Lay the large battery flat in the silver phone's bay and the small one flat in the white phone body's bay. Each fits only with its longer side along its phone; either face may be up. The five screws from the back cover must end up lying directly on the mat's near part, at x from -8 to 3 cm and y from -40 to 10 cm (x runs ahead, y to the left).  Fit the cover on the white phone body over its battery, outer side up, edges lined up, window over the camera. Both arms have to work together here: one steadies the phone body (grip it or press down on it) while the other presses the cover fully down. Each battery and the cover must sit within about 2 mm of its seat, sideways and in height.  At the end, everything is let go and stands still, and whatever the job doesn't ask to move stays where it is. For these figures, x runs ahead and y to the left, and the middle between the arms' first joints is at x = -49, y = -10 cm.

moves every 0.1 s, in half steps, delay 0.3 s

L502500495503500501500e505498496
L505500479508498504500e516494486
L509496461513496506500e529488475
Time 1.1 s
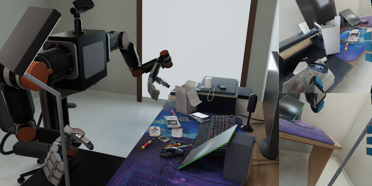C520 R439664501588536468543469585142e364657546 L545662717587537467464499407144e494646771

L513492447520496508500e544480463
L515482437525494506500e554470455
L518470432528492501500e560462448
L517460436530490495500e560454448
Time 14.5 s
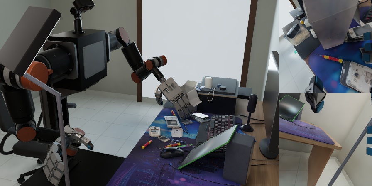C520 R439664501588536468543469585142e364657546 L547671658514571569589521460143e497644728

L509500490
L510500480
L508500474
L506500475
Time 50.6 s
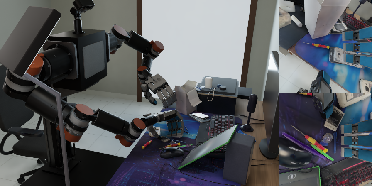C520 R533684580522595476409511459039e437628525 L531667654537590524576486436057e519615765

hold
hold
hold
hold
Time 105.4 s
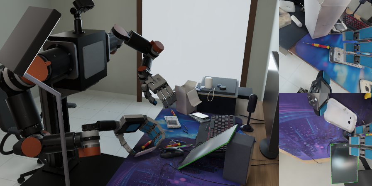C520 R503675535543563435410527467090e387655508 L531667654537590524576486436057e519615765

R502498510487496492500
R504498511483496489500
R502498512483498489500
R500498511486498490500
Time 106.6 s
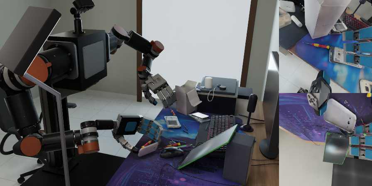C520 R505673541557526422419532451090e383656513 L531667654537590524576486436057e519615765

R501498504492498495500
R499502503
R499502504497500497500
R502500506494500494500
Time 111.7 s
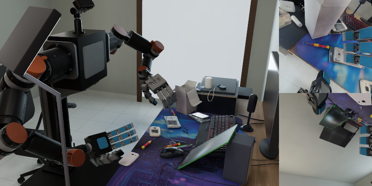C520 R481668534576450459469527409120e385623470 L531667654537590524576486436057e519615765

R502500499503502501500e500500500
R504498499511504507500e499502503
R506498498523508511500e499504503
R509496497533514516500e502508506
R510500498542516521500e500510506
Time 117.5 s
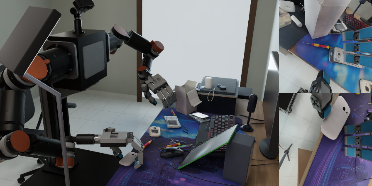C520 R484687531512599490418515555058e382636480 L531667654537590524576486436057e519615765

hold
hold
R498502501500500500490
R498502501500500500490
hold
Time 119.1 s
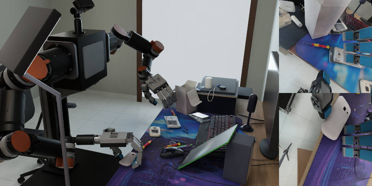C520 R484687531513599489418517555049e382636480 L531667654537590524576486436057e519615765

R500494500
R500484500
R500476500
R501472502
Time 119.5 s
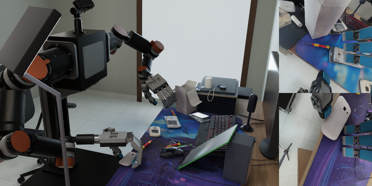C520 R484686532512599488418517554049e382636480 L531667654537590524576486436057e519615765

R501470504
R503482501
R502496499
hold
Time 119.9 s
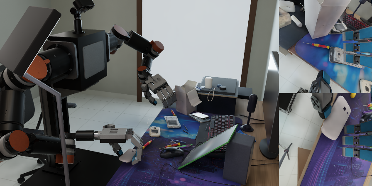C520 R484681532512599488418517554049e381635479 L531667654537590524576486436057e519615765

hold
R508498510501498497500e504504505
R528492537502492493500e519516517
R555488569500484489500e538528535
R573484597500478487500e555536552
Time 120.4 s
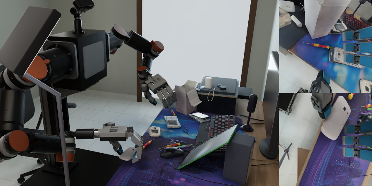C520 R485680533513599489418517554049e383637481 L531667654537590524576486436057e519615765

R585482618500474487500e567538567
R587486628498474490500e572536580
R582492632498474494500e574532592
R572500633498476501500e570522598
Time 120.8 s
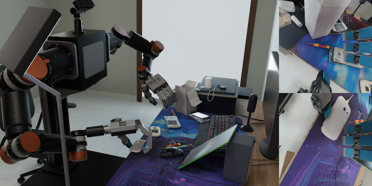C520 R500677553523597492412524540049e393642491 L531667654537590524576486436057e519615765

R560506625498482505500e564514600
R545512618497484510500e554506597
R527514599498486511500e542500581
R517512575500490511500e529496562
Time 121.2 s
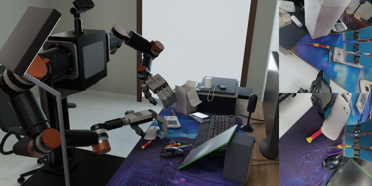C520 R515678581524597494406525523049e407647510 L531667654537590524576486436058e519615765

R507506544500494506500e516496537
R502502516e507498512
hold
hold
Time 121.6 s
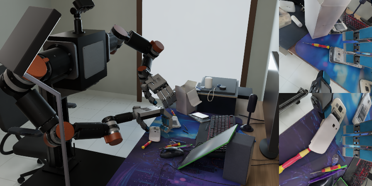C520 R519681598517598495403518515049e414648524 L531667654537590524576486436058e519615765

hold
hold
R498494490496504506518
R494488479492508513518
R492490490498506511508
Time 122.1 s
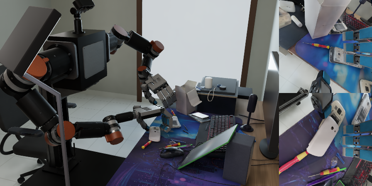C520 R519681598517598495403518515049e413649527 L531667654537590524576486436058e519615765

R495498491501504508500
R499502481498506507500
R500502483501506508500e498500501
R497500486501504508500e519492459
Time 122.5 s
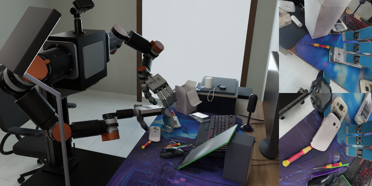C520 R519680593510599487402512518064e408652533 L531667654537590524576486436058e519615765

R499504481496502506500
R501502485498502505500
R500500489
R499502492497502503500
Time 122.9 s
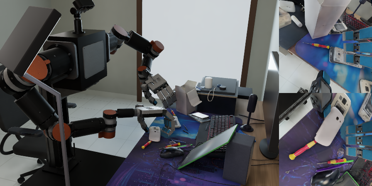C520 R519680589504599486403507521064e408652533 L531667654537590524576486436058e519615765

R498502488496502506500e521486469
R497500491498502505500e522486467
R500502487497502503500
R499502492497502503500
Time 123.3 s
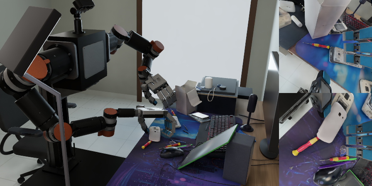C520 R519681587500599484403504523065e410650529 L531667654537590524576486436058e519615765

R499500492
R500500494497502503500
R499502492e515488484
Re511490483
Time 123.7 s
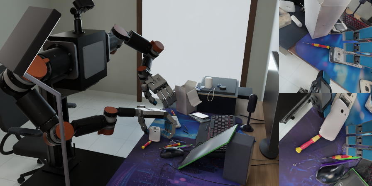C520 R518681585498598482403502524065e413648525 L531667654537590524576486436058e519615765

R501504497
R500504500
R500504500
R500506500
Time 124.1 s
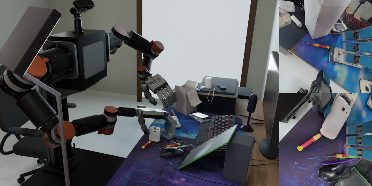C520 R518681583496598481403501525065e415647523 L531667654537590524576486436058e519615765

R498506501
R498504501e506494494
R501504502e509494490
R502504499
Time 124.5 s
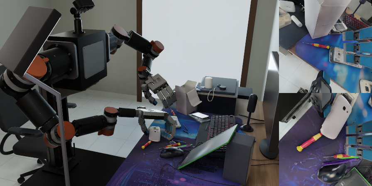C520 R518682583496598481403501525065e415647523 L531667654537590524576486436058e519615765

R500504500
R500504500500500500494
R500504500500500500494
R500504500
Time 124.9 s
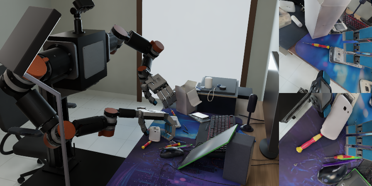C520 R518683584496598481403501525065e415647522 L531667654537590524576486436058e519615765

R500504500
R500504500e508494493
Re508494493
hold
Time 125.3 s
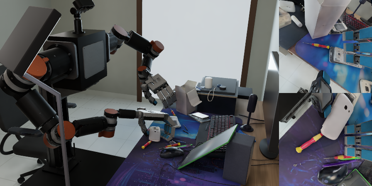C520 R519684583496598481403501525058e415647522 L531667654537590524576486436058e519615765

hold
hold
R500500500500500500489
R500500500500500500489
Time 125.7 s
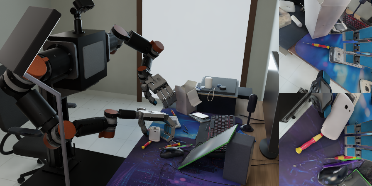C520 R519684584496598481403501525058e416646522 L531667654537590524576486436058e519615765

hold
hold
hold
hold
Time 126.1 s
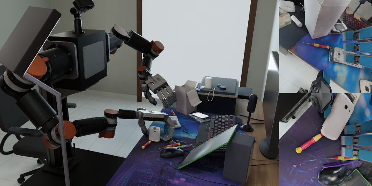C520 R519684584496598481403501525049e416646522 L531667654537590524576486436058e519615765

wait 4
R500498500
R501494502
R501490504
R501490515500498494500
R502492523498496488500
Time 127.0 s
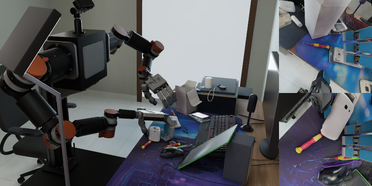C520 R519684584496598481403501525049e416646522 L531667654537590524576486436058e519615765

R501496515498496494500e506496498
R500498513499498498500e511492496
R502500516499498496500
R501500519499498496500
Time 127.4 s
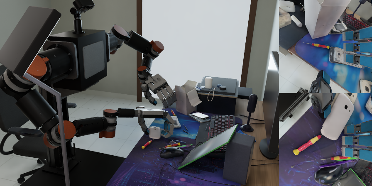C520 R519682587501598481403506523049e416647523 L531667654537590524576486436058e519615765

R502500516
R502500516499500496500
R501500515
R500500513e512492498
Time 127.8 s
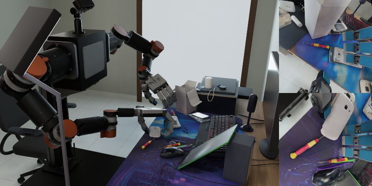C520 R519682590504598480403508522049e417646524 L531667654537590524576486436058e519615765

R500500511499498498500e512490493
R501500508
R500500506
R501500508
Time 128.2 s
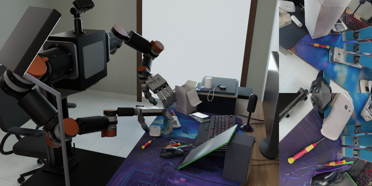C520 R519682593506598479403511522049e419645525 L531667654537590524576486436058e519615765

R501502508501500497500
R501500508
R500500506e509492497
R500500506e511490494
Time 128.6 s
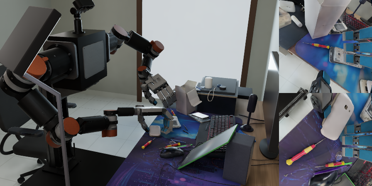C520 R520682595507598479403512521049e420644526 L531667654537590524576486436058e519615765

R501500502497498499500
R501500504
R501500504
R499500504
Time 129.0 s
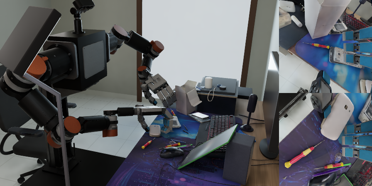C520 R520683596508597479403512521049e421643526 L531667654537590524576486436058e519615765

R500500506
R500500506499500498500
R499500504
R499502504e511492494
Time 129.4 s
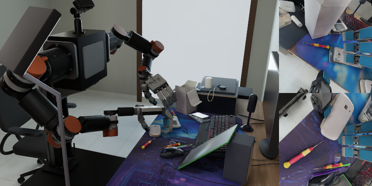C520 R520683597508597478403512521049e421643526 L531667654537590524576486436058e519615765

R500500506e512490493
R501500504
hold
hold
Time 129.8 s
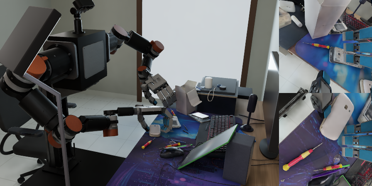C520 R520683598509597478403513521049e422642526 L531667654537590524576486436058e519615765

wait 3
R500502500
R498504501499502498500
R498504501
R499504503500502500500
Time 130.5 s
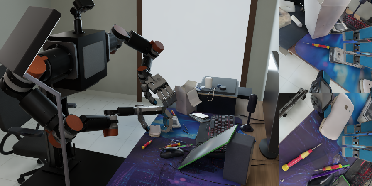C520 R520683598509597478403513521049e423642527 L531667654537590524576486436058e519615765

R500504500
R498506501
R500504500
R500502500500500500524e509494495
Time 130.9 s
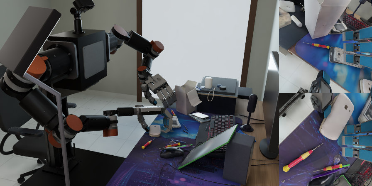C520 R520684599509597478403514522049e423642527 L531667654537590524576486436058e519615765

R500502500500500500524e509494495
R501500497500500500509
hold
hold
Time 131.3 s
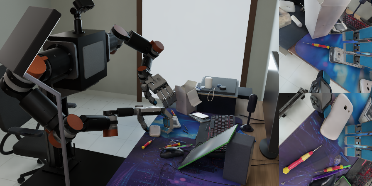C520 R520684599509597478403514522066e423642527 L531667654537590524576486436058e519615765

hold
R500498500
R500494500
R500496500
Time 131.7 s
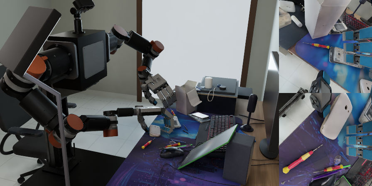C520 R520684599509597478403514522067e423642527 L531667654537590524576486436058e519615765

hold
hold
hold
R499500492506496500500
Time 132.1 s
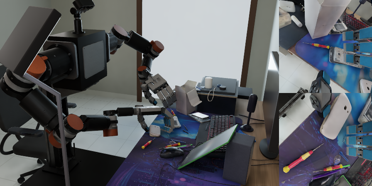C520 R520684599509597478403514522067e424641525 L531667654537590524576486436058e519615765

R499500485513492500500
R503500480511492500500
R503500486506496500500
R502500487504496501500
R498500488509494501500
R502500487508494499500
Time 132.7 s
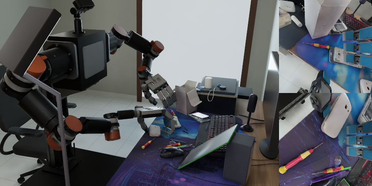C520 R520683596510599487402512518067e424640519 L531667654537590524576486436058e519615765

R502500489506494500500
R502500487504496501500
R501500491
R501502496502498499500
